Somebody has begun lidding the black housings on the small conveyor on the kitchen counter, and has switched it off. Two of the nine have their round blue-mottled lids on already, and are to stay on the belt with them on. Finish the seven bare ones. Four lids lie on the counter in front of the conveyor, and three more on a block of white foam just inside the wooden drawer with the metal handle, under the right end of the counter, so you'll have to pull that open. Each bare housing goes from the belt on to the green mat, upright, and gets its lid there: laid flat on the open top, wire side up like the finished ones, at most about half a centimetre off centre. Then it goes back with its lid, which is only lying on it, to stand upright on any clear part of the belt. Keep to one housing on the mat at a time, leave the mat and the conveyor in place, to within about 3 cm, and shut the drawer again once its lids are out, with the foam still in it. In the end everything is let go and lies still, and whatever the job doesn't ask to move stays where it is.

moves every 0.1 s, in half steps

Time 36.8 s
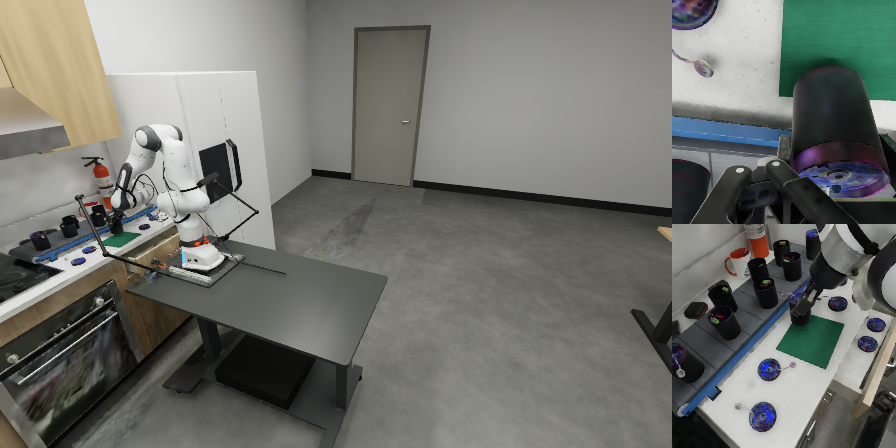C527 R182705664447584509483500401062e291577642

R514484493494494500490
R513482489494490500490
R507458475490476506490
R502436461489464511490
R468414442487456509490
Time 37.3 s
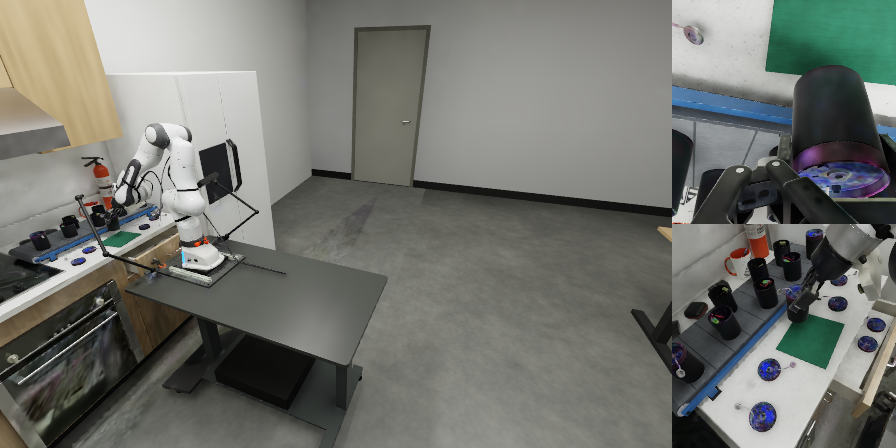C527 R180698661442582501496498400062e299577648

R438398428486454505490
R400390424491462496490e524524566
R376388430497470487490e472512521
R359396438505480481490
R351406446512486478490
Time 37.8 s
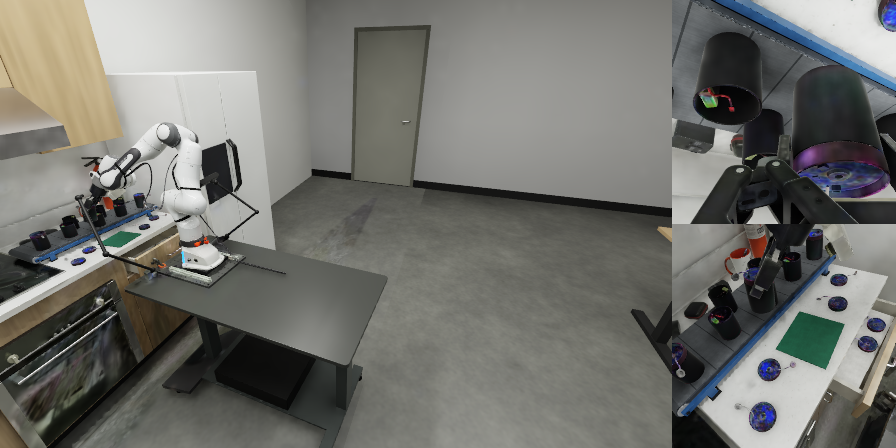C527 R160677648444581484519493402062e301581659

R356428458516492479490
R364442468519496482490
R368460473522498487490
R369470472520498493490
R363494462518494501490
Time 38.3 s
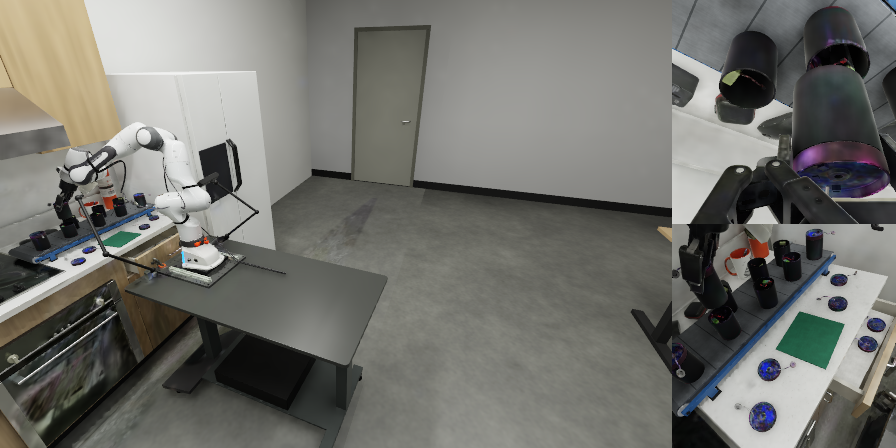C527 R134671640449586490524503403062e279585653

R356518450515490506490
R364564437505490503490
R372598429498492501490
R394610433491496496490e379624543
R413604440487500493490e396626543
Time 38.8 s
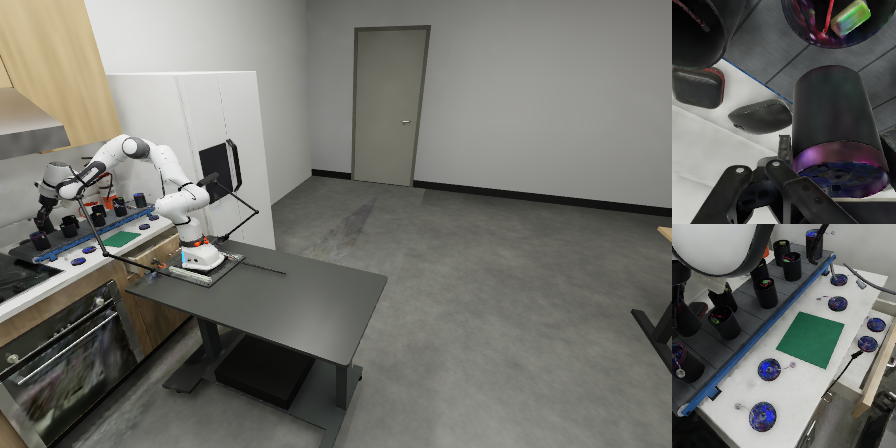C527 R116688626451586489532506406062e258599655

R434570468487504494490
R451536491489506495490
R464500505494508498490
R480494507499506498490e489534524
R488498505499506498490e493532527
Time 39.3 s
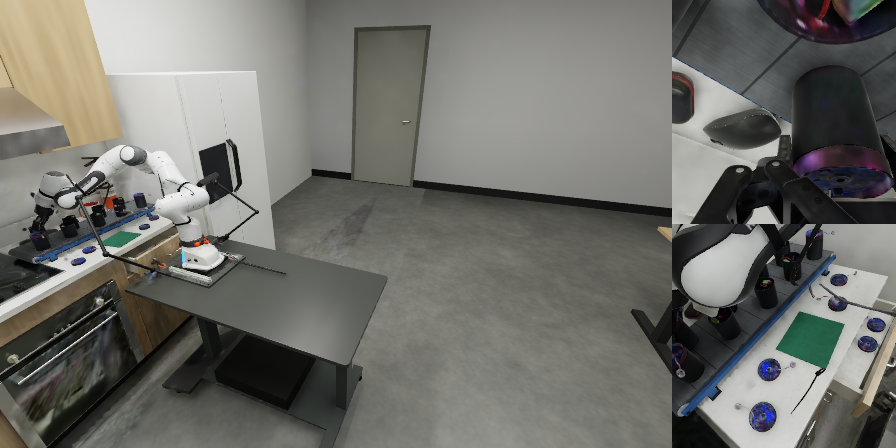C527 R109697623451586485533502406062e250611660

R492502506499506498490
R492502506497506497490
R492502506497504495490
R492502506497504495490
R494502507497504495490
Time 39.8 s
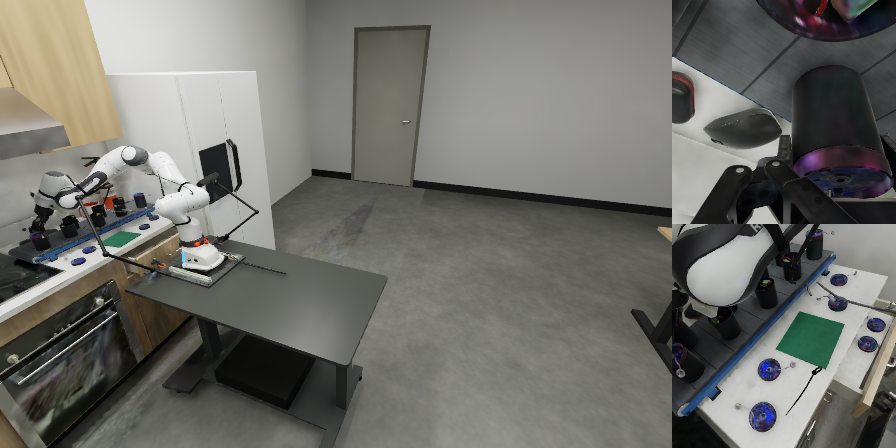C527 R109697623451586485532502405062e249612662

R494502507499504496490
R494502507
R497502505
R500502506
R500502506
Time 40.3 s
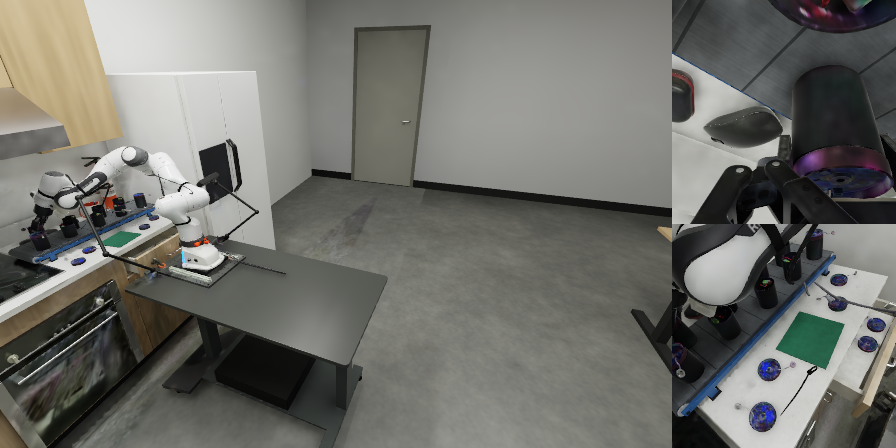C527 R108697623451586485532501405062e249614662

R502502507
R502502507
R502502507
R502502507
R502502507
R502502507
R502502507
R502502507499504496521
R502500507499504496521
R502502507499504496521
R498494506501504498515e501516519
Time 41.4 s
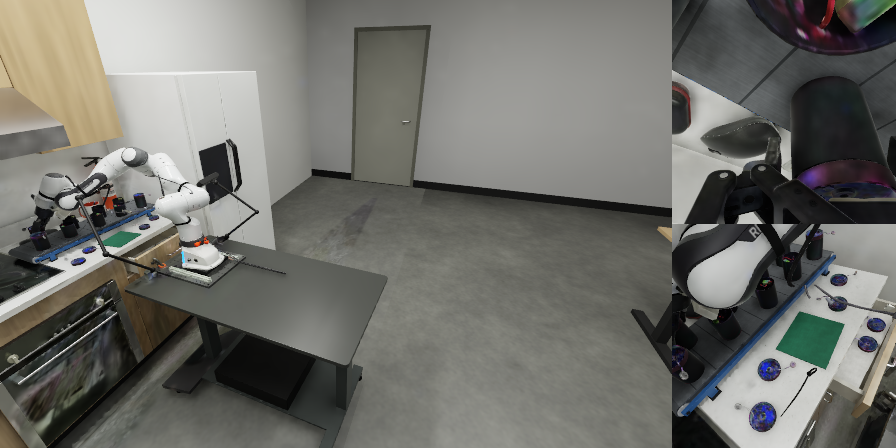C527 R109700623453587484532500405076e248615662

R508456510500504500506e519496524
R520424511
R533398517498510499500
R545386518499516496500
R544388536499528496500
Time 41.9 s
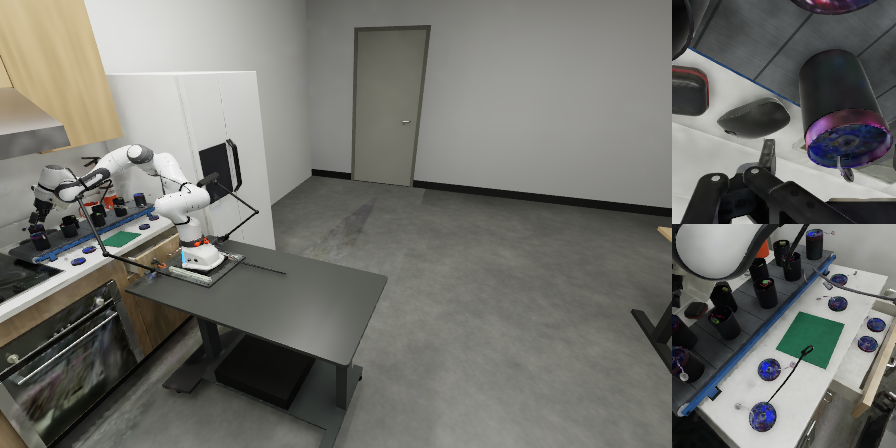C527 R109690626452586484527497404083e252614667

R540392552499538498500e561422489
R533420579502544501500e559428489
R529448601505546505500
R554488607509556496500
R578514603510564486500
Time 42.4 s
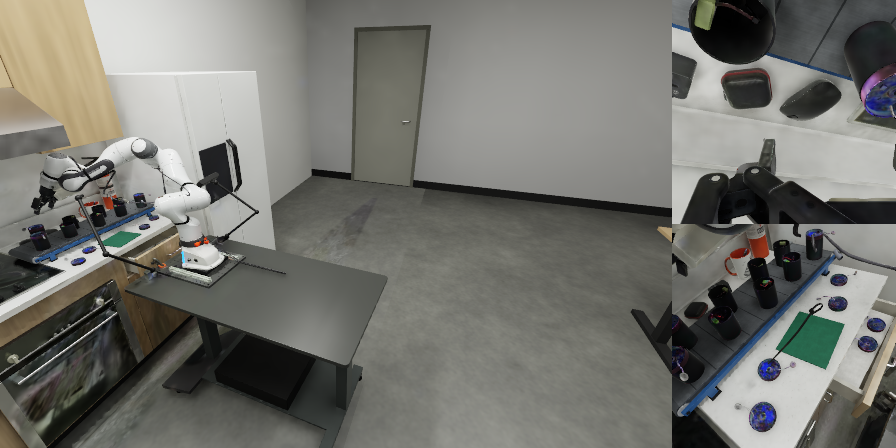C527 R112677643449586498496495400083e260605667

R606528586510564478500
R626532571511562474500
R611526558511546482500
R590524551508534492500e551444472
R565514536505520497500e541458480
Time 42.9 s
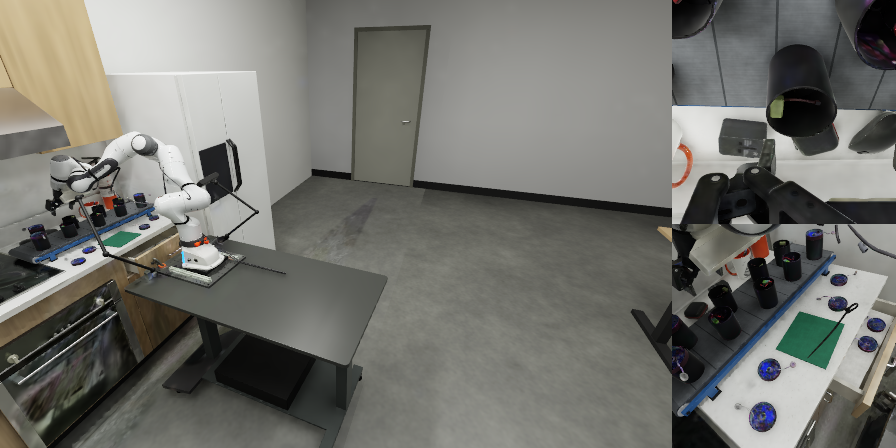C527 R125684654460591513466498406083e265597663

R547506525504512499500
R532498511504506501500
R522494502
R519492497
R519490499
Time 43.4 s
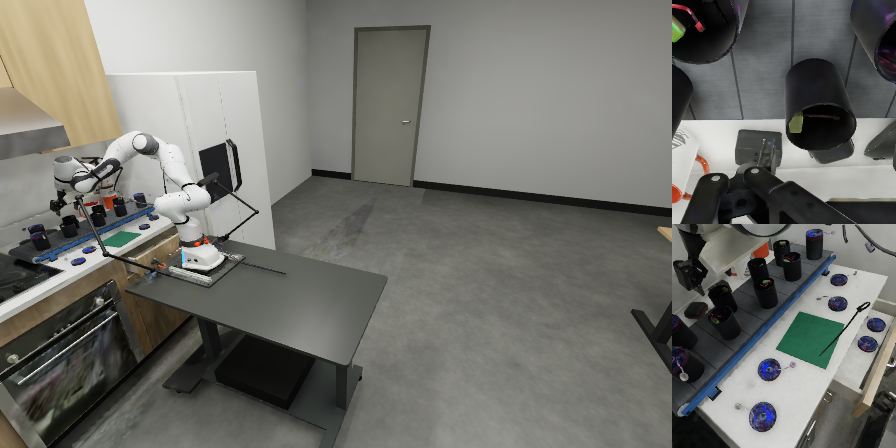C527 R128686656461591514462499407083e267596663

R516490500
R514492504
R507494504
R503498503
hold
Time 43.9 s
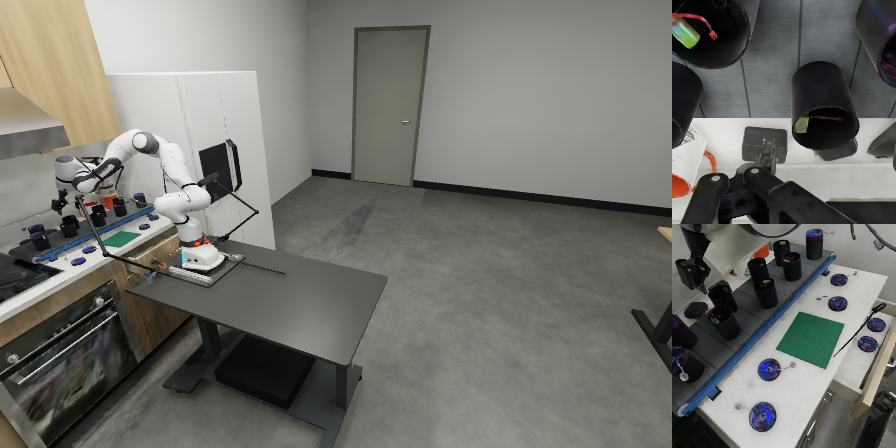C527 R131684657461590517462501407083e269593661

hold
R497502497
R497502495
R495502495
R495502497
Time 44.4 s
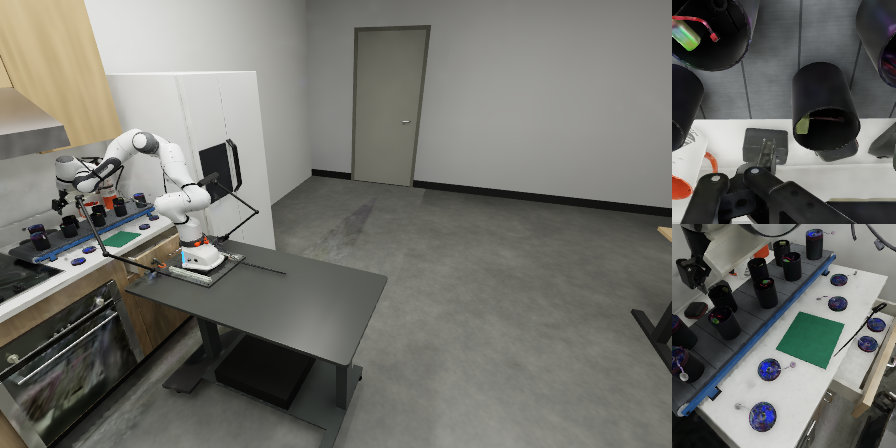C527 R131684657461590517461500408083e269593661

R495502497
R495502497
R495502497
R485526502
R474552505
R464572509
R455580513
R457566513
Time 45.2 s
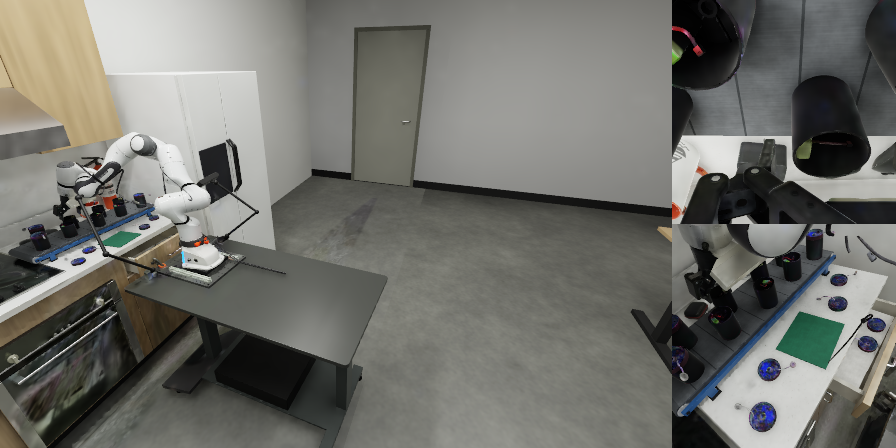C527 R129694657462591515463500407083e265597662

R460550512
R468526510e475540524
R475508510e485528519
R479500509
R484496506
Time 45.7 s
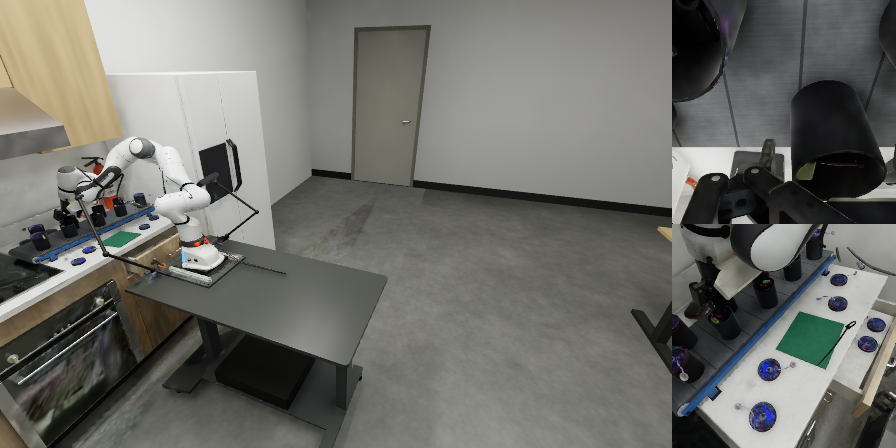C527 R126699658462591515463499407083e261602665

R486494505504502501460
R488494505504502501460
R492498506502502501460
R497500505502502501460
R499502504501502498460
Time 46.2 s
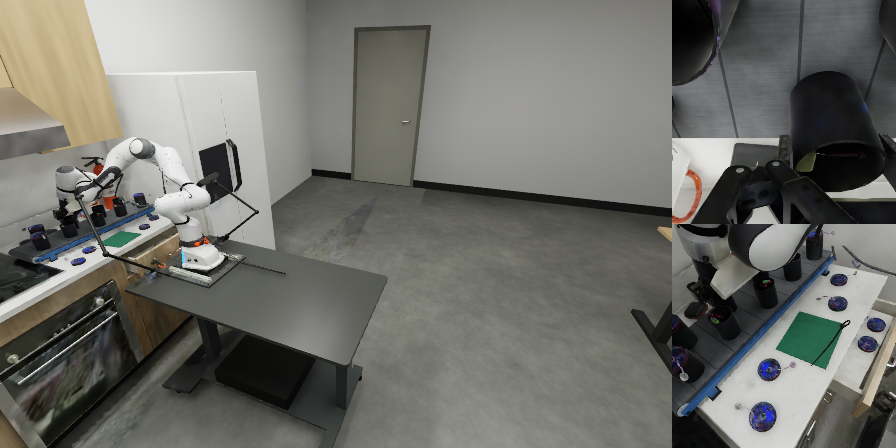C527 R124698659460590516463500407062e261603666

R501502502501502498460
R509476504498500499460
R517450507495496503490e535482516
R543412509490492508490e575458522
R572386511483488510490
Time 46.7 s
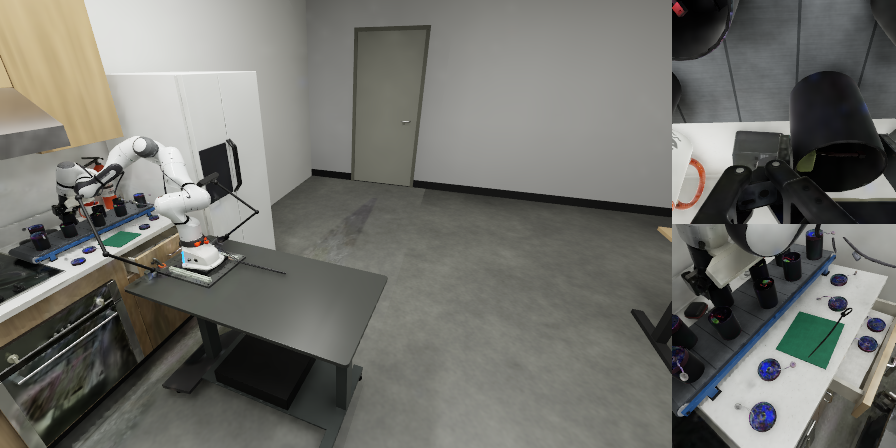C527 R124690660458590513463496407062e266601668

R605392503486488505490
R626406492493490502490
R644446466508496492490
R656480444521504485490
R652512443528508479490
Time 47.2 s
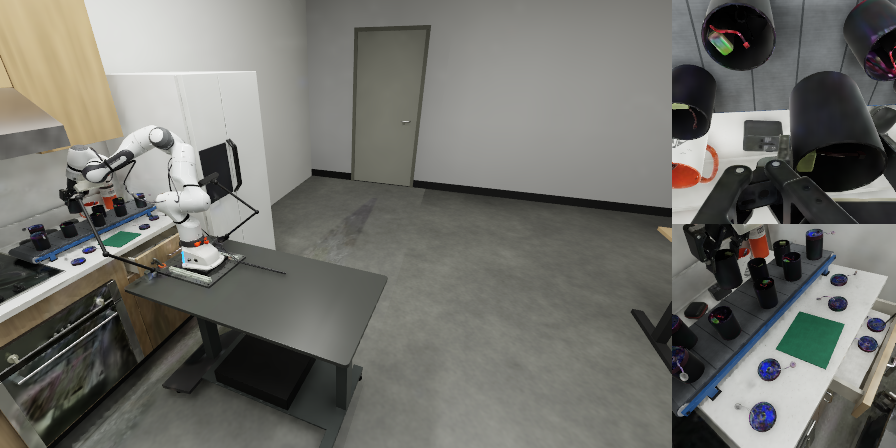C527 R142671657456589507466491406062e286590668

R649530454533514476490
R631538483529514477490
R614538505524514479490
R623558535513508483490
R638576551504502486490
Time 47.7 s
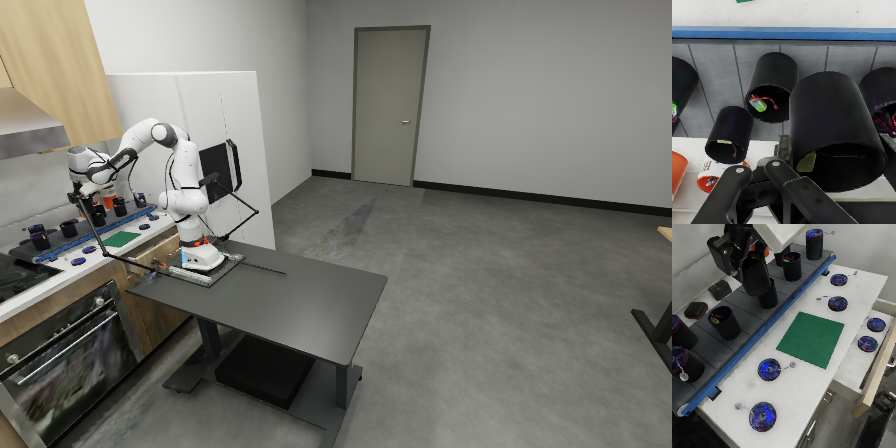C527 R162671654465591523461508408062e298580656

R637614559494496492490
R631644553484494498490
R604656528480494505490e535510524
R585658508481494509490e494496490
R561644495487498509490
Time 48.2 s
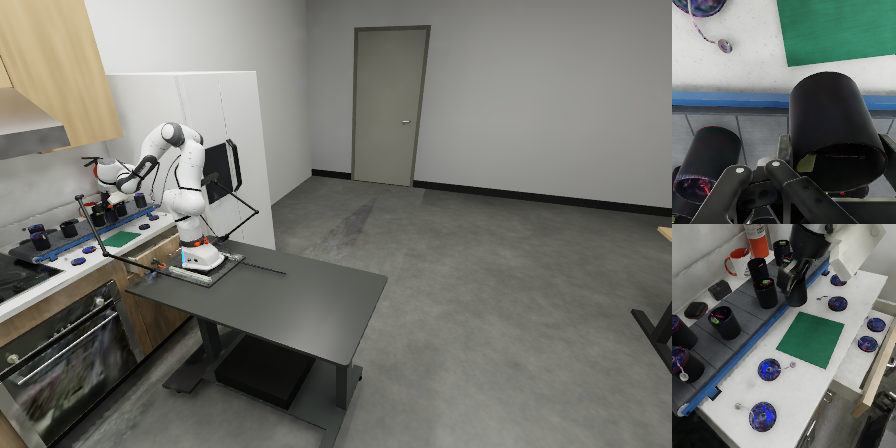C527 R179692666462591518463502407062e307582661

R546628498494500507490
R530602496
R519576497
R511550499505502497490
R508532502
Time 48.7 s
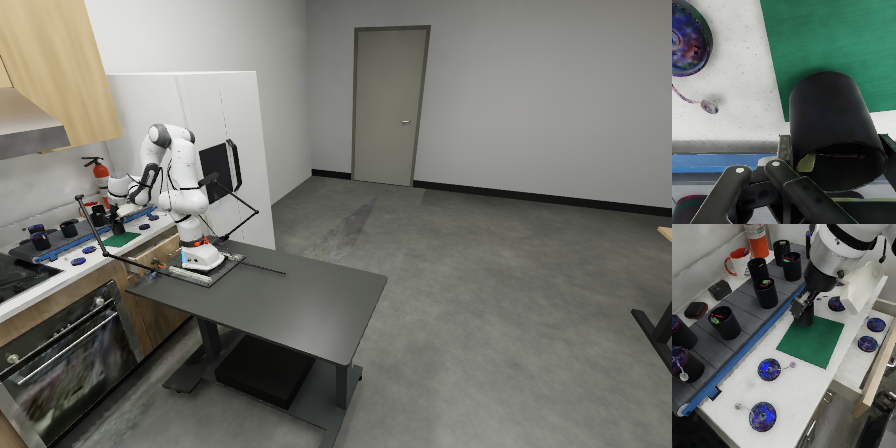C527 R183709664461591515463500407062e297581657

R507520506
R509518506
R511514507
R510510503
R510508501
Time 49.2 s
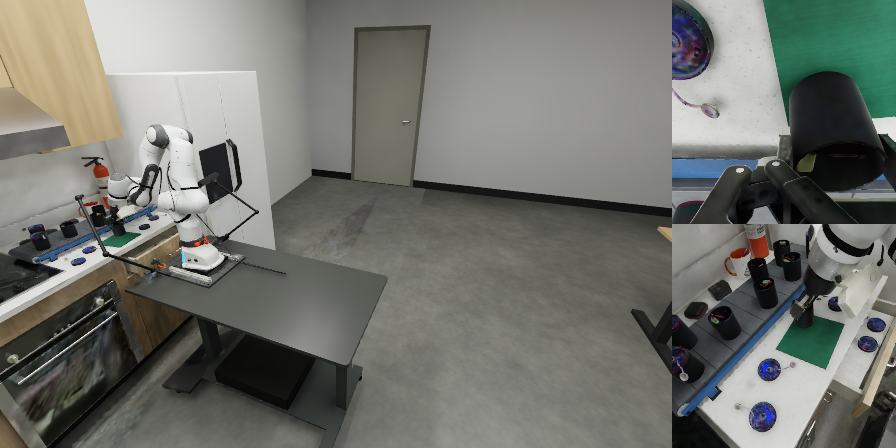C527 R183710665462591516463501407062e295581657

R508506500
R510506501
R510506501
R510506501
R510504501
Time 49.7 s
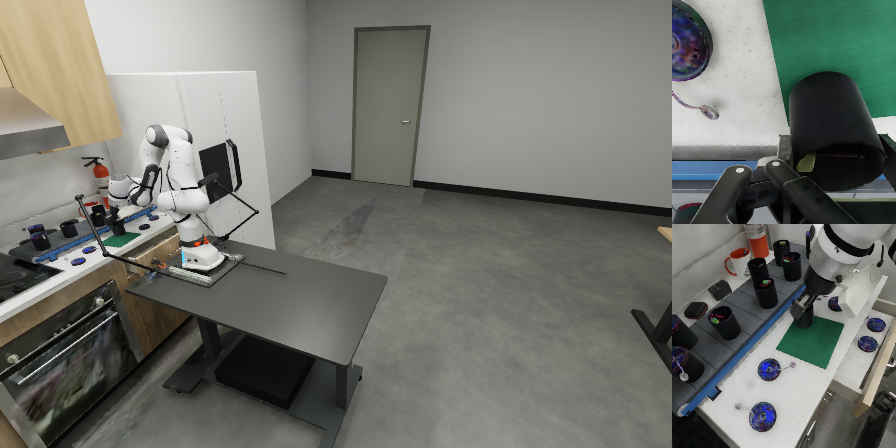C527 R183711665461591516463500407062e294581657

R509504498
R509502498
R507502498
hold
hold
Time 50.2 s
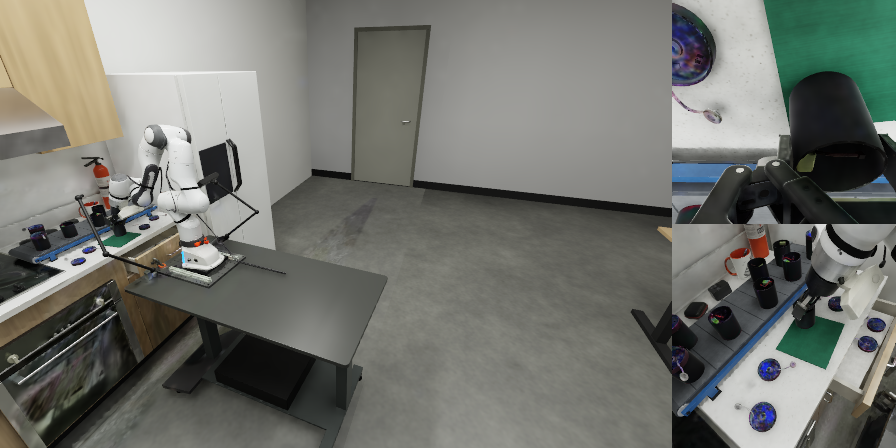C527 R184711665461591517463501407062e294580655

hold
hold
hold
R500502500500500500521
R500502500500500500521
R500502500500500500521
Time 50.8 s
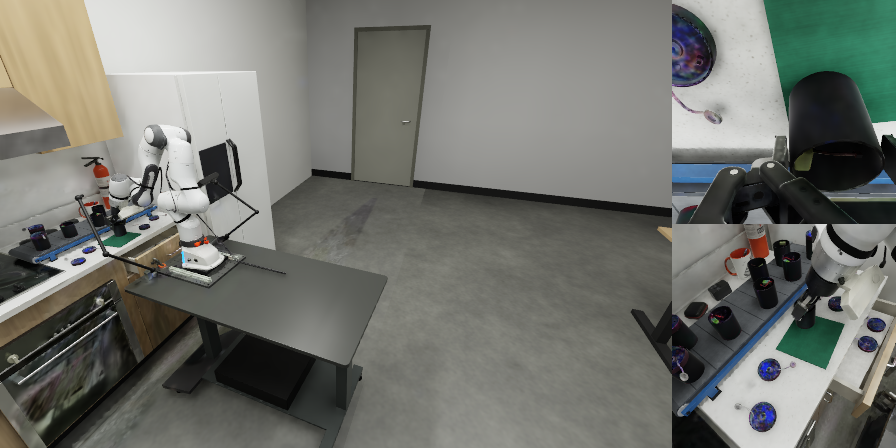C527 R184711665461591517462501407072e294580654

R500502500500500500515
R504492499500500500506
R509482498
R511474497498500499500
R515470500
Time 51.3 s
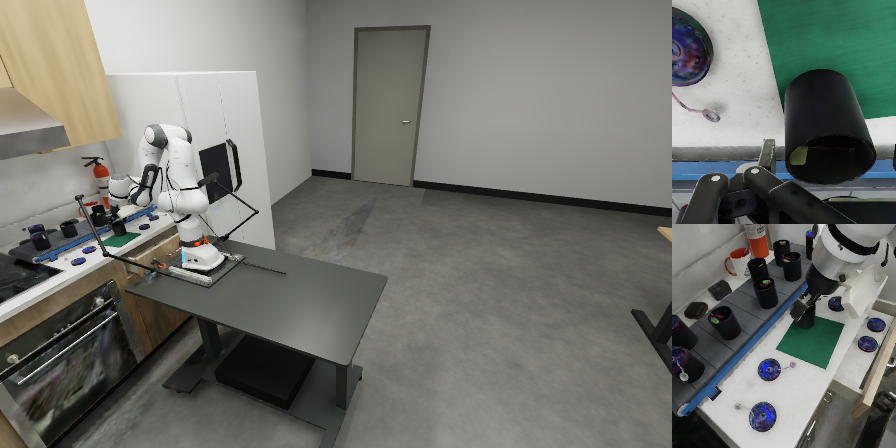C527 R185709664461591516462499408083e295580653

R524460504495496497500
R530450506491496494500e600514551
R547458502479496484500
R558466493468494479500
R600488483465498468500
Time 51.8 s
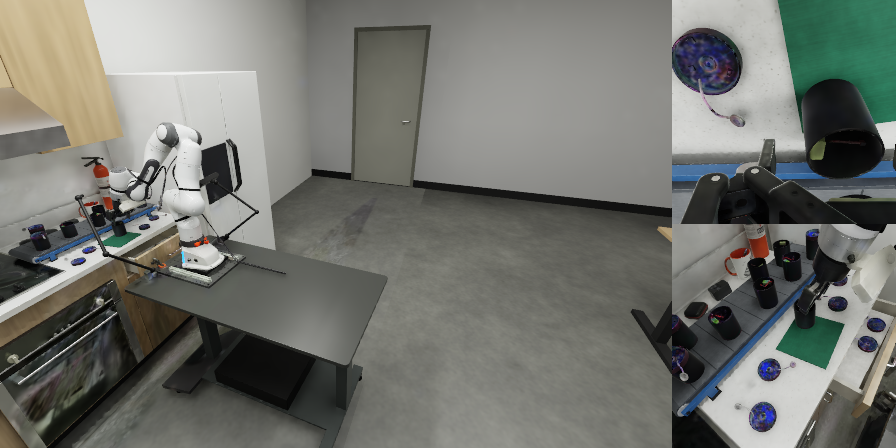C527 R192705667471595512460499409083e308581658

R635506474467500460500
R661528478468496456500
R671542487469490454500
R666552507466488456500e574538534
R655558522463486459500e551534532
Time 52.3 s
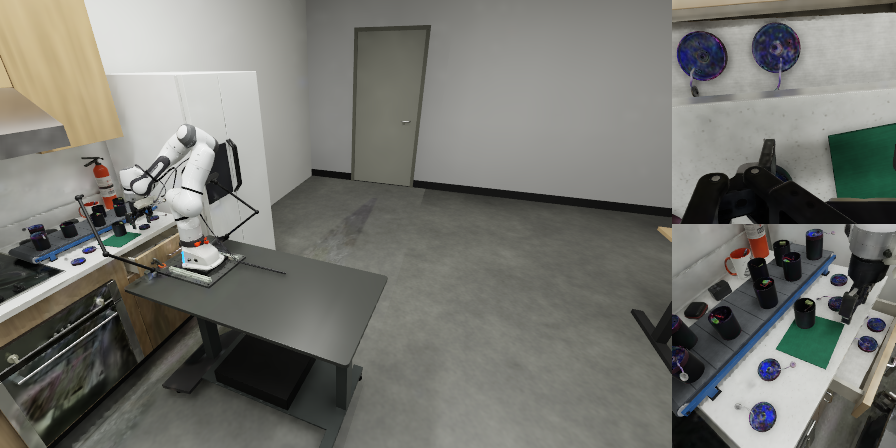C527 R222714668501600496459497409083e324588668

R626564525472494472500
R600568522484500483500
R566574501503512505500
R542582488522520520500
R524582488528524526500
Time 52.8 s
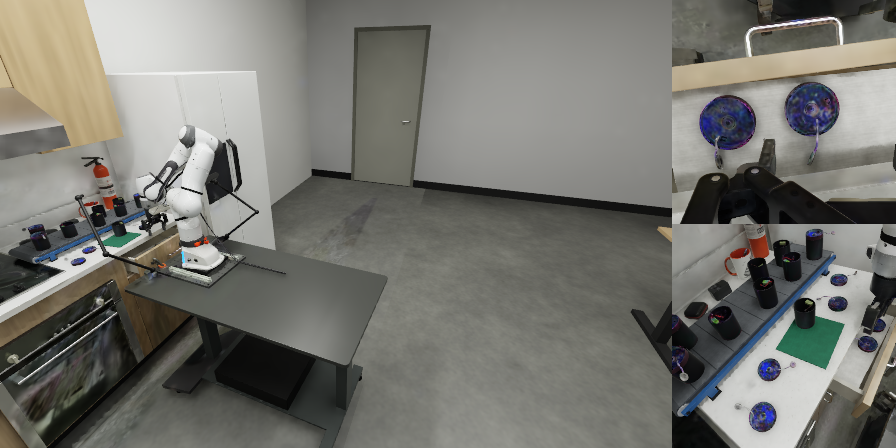C527 R236729670502600492453494412083e325589669

R520578489527522522500
R512562503520514509500
R498548516516506500500
R488524522513500499500
R484508521508498500500
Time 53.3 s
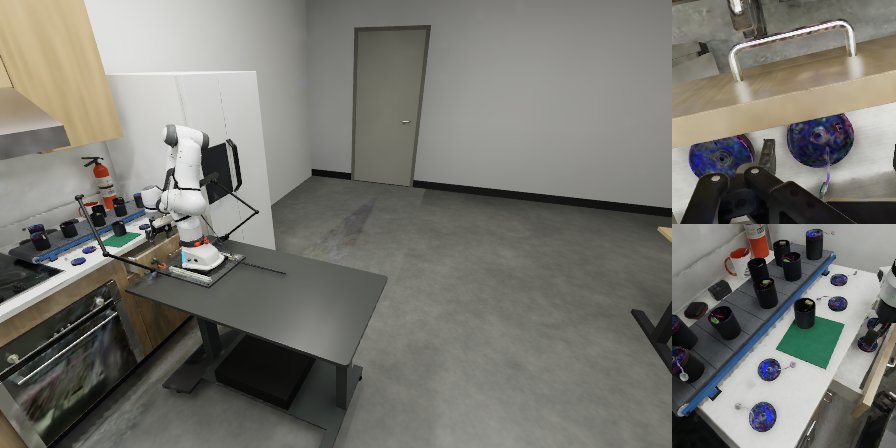C527 R239740668497600501447499415083e310585666

R487500517
R490498514
R493498513
R491498510
R492498506
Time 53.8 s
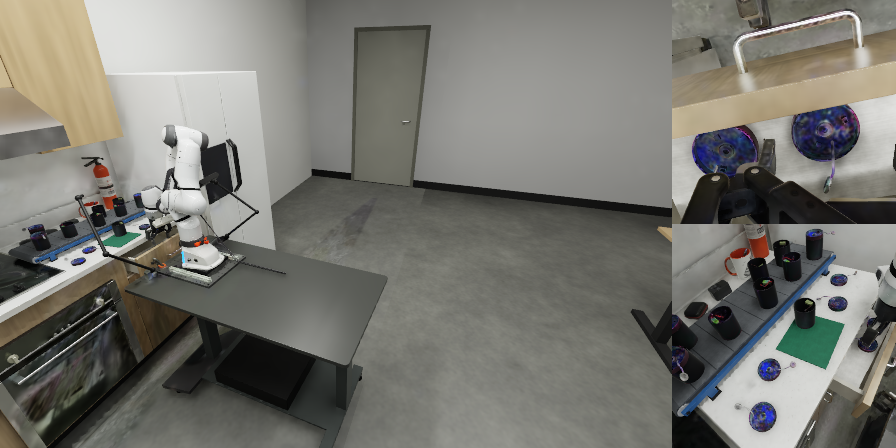C527 R238740670496600502447500415083e309585666

R493498504
R496498501
hold
hold
hold
R501526498
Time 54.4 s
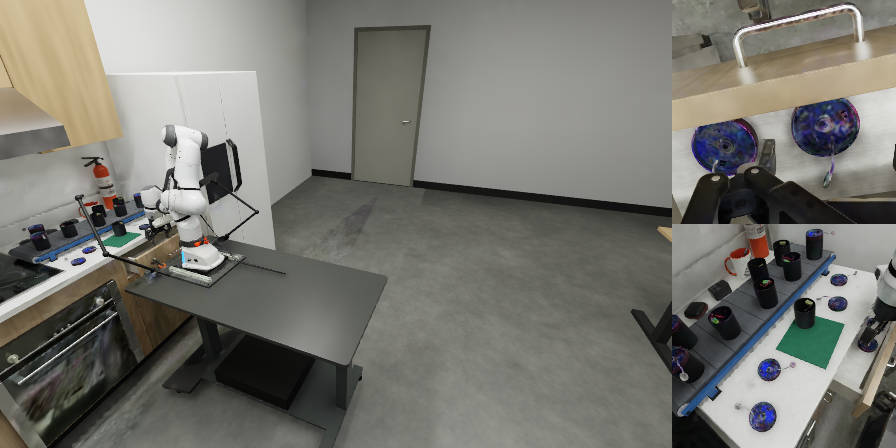C527 R238740670496600503447501415083e308585667

R501552498
R497564495
R490566489
R490556489494502500500
R491546494494502500500
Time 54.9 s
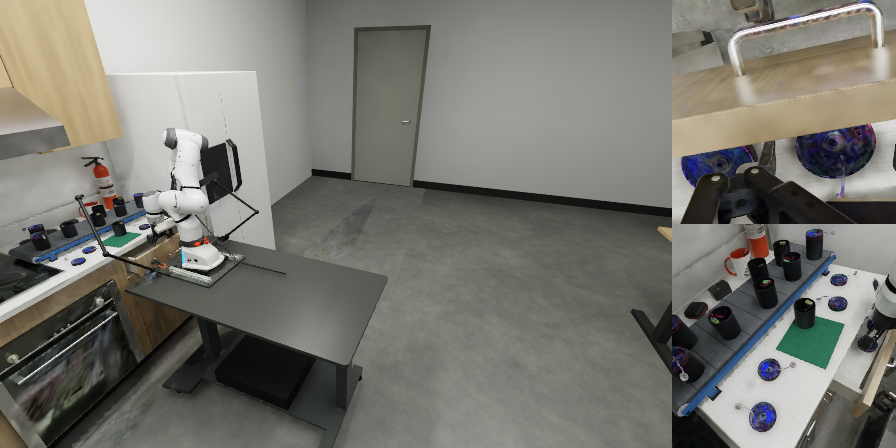C527 R238748670495600505448502415083e305591675

R493532494
R495522497
R499516498
R499512498
R501510498499500496460
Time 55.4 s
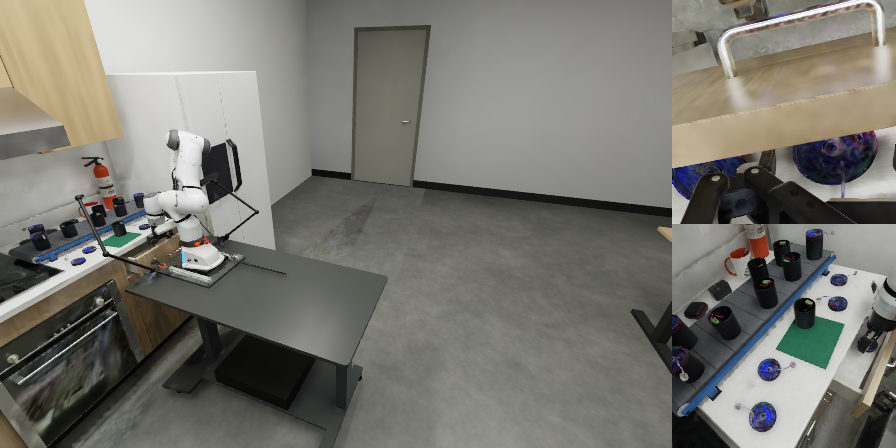C527 R238750670494600503447500415082e306594679

R501510498499500496460
R499508496499502498460
R497506495499502498460
R499504498498500499460
R499504498500500500460
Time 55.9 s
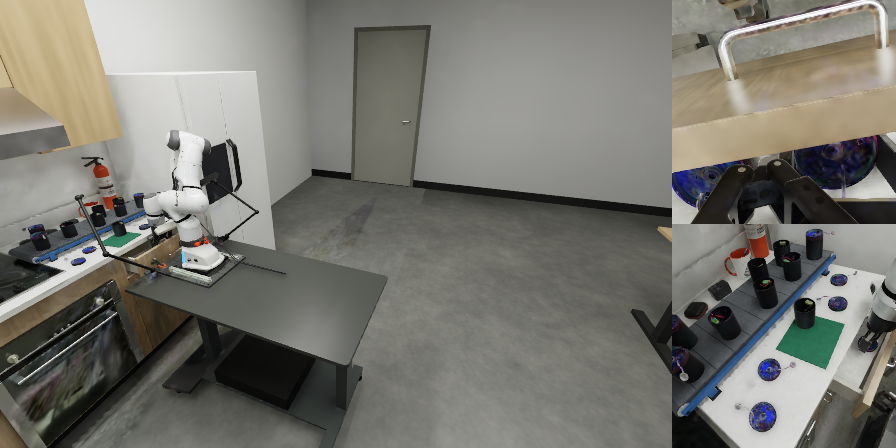C527 R238751670495600503447500415060e306595679

R501486496499500498460
R502470494499498496460
R502460492499494489490
R510452494500488485490
R518450494500484477490e509454442
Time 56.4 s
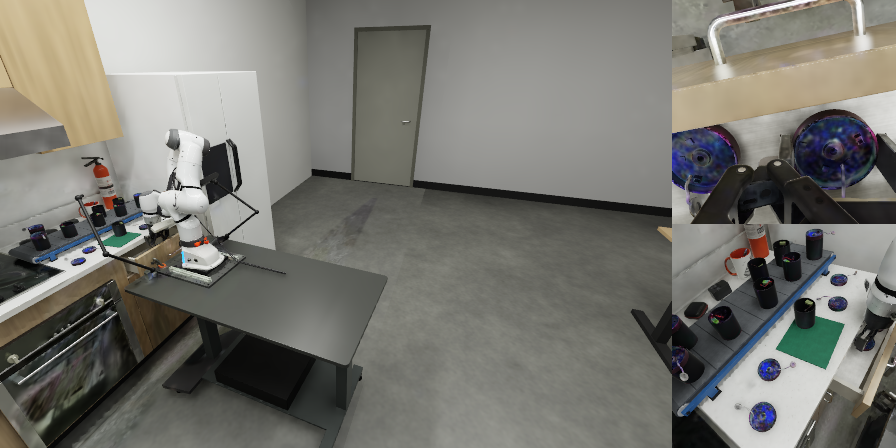C527 R234747669499600501449500414060e305593677

R526450495499480473490e510456445
R527446491497476466490
R528444489492472461490
R525448492490470458490
R519452497490472460490
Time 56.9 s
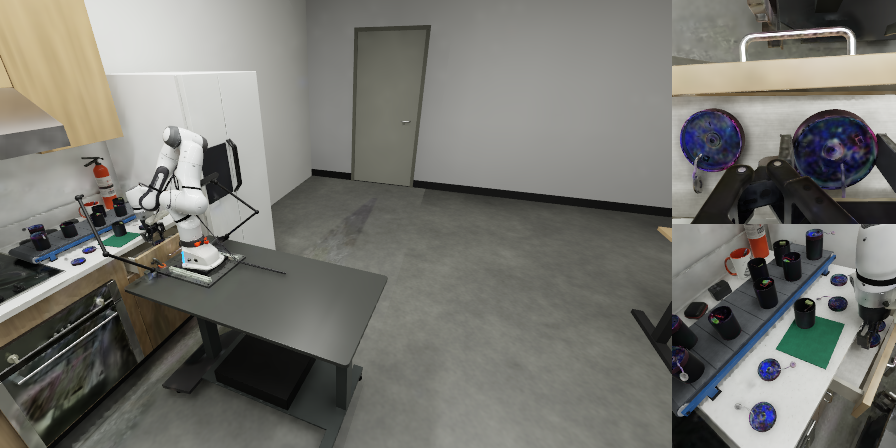C527 R237738667521598500463508407060e305589673

R520456493486474459490
R519456484482476458490
R528450474479478455490
R535444468475482452490
R561434458476492450490
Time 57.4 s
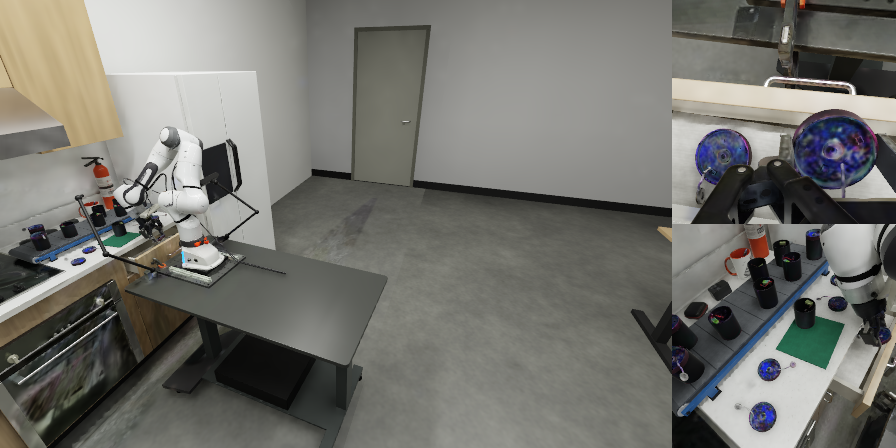C527 R243730664549587497478509403060e300591674

R579424453478502449490
R577426458487512463490
R565430465496516476490e529468460
R526430488507516498490e548454442
R497430505515516512490
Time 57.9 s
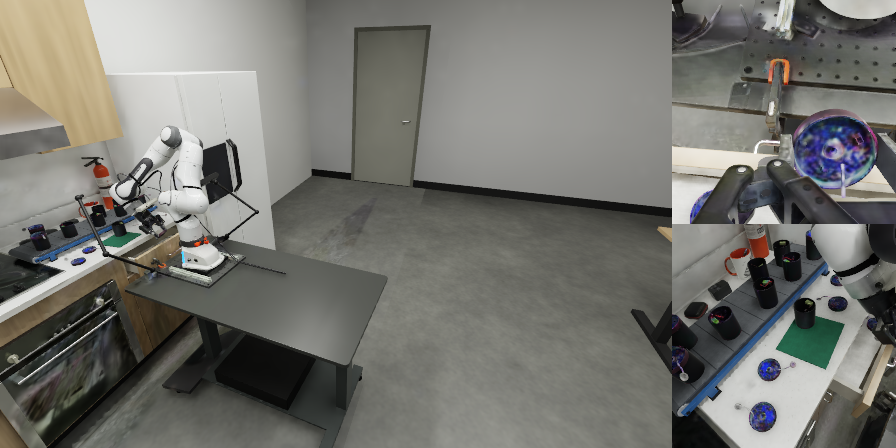C527 R250718658561578490474508404060e302589672

R451424522520514532490
R417420532525512546490
R386422534524512556490
R369426534521512561490
R354434530515510562490
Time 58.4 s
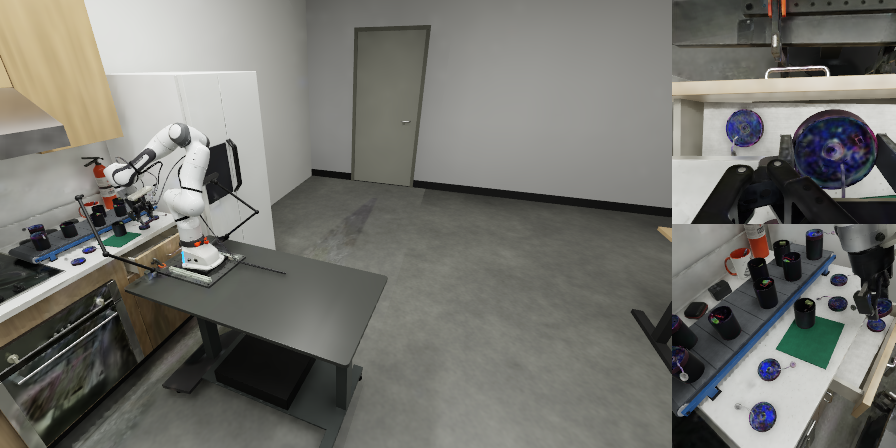C527 R229702665533594499464512407060e314585666

R347440522508508562490e527498493
R337468513504502555490e479490486
R330496509504498549490
R343518500505496535490
R355532495508494523490
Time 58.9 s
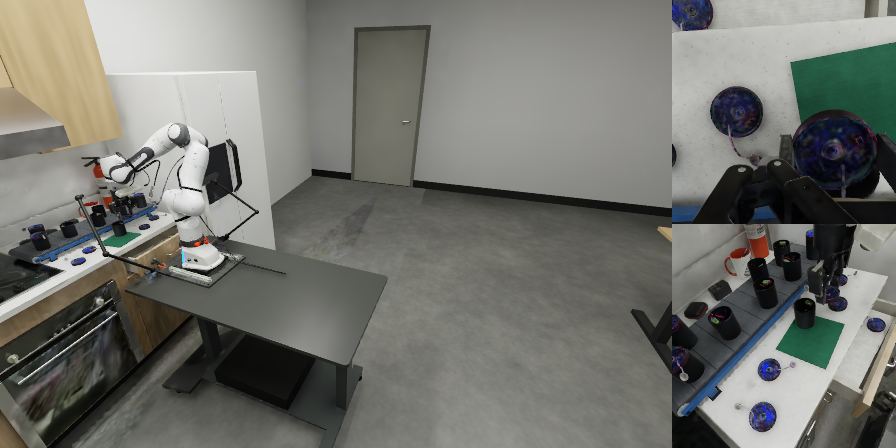C527 R198697665499600498460498408060e311585667

R391538496510494511490
R424538498509496504490
R457524505508500502490e437484456
R479512511506502502490e465484460
R490502514
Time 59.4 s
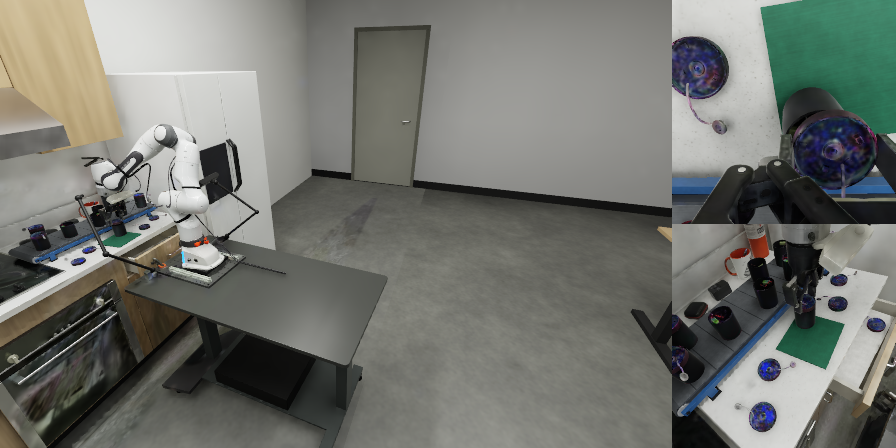C527 R187703663496600501463499407060e297585665

R496498514
R497498512
R498498508
R500500506
R501500504
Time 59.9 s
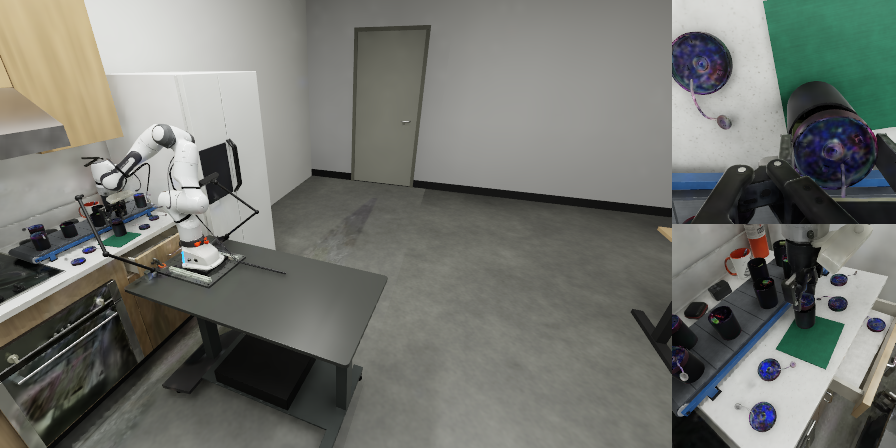C527 R186702665495600502461500408060e296584662

hold
R504504501
R502504499
R503504497
R503504495
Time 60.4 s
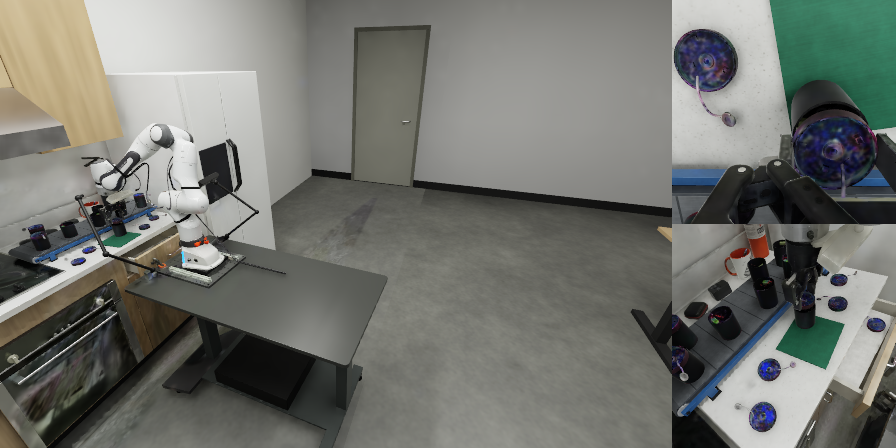C527 R186702665496600503462501408060e295582660

R501502496
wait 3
R501506498
R502514499
R502514499
R501510498
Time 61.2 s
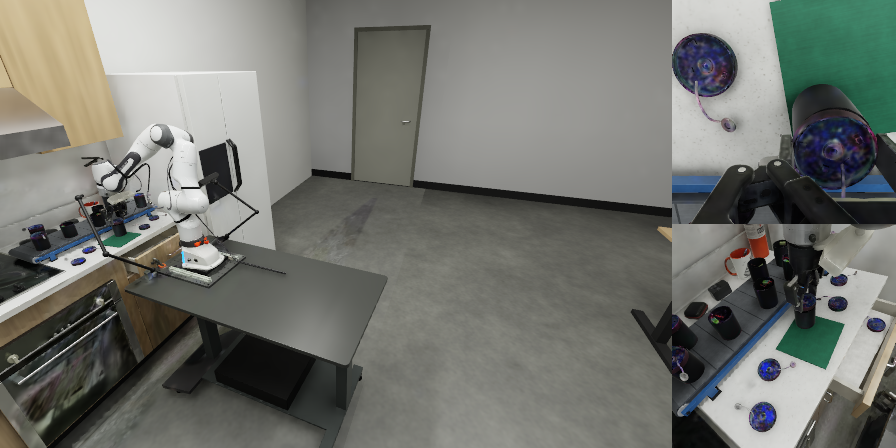C527 R187704665496600503461501408060e295583660

R499504498
R497502497
R497502497
hold
hold
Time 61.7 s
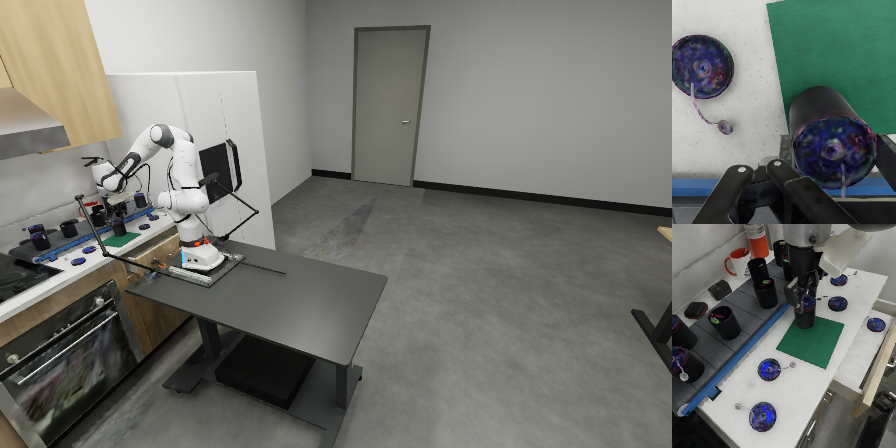C527 R187704665496600502462500408060e295583661

hold
hold
R499498504
R499498504
hold
